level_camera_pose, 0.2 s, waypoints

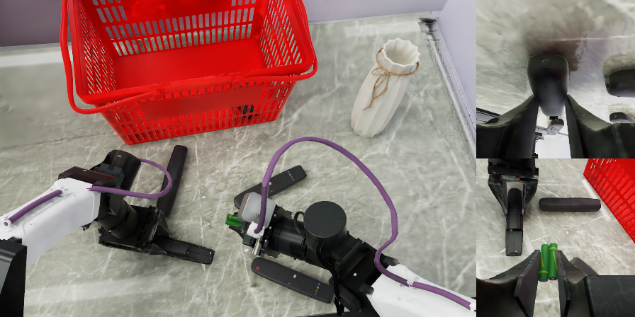R -6 732 240, -88 28 39, 33 -23 92, 19. L -155 851 235, 21 98 -6, 25 0 97, 33. Camera 870, 0 90 44, 100 0 0
R498683310412528539533477592019 L461713309521598494525500597033

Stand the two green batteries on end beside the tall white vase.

R518691316434561545526463589013 L462712309512599497524500597000
